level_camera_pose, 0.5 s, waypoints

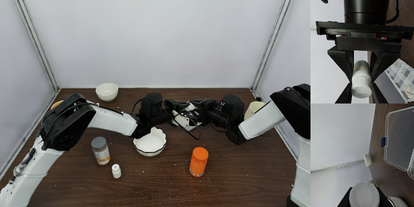R 155 522 628, -64 15 75, -1 98 -21, 31. L 127 517 604, 83 13 54, 1 97 -26, 28. Camera 648, 0 63 78, 100 0 0
R539631407436515575499598479031 L532629401583513554501597474028

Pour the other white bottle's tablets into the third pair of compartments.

R539630407436516575499598479000 L532629401583512554495599486000
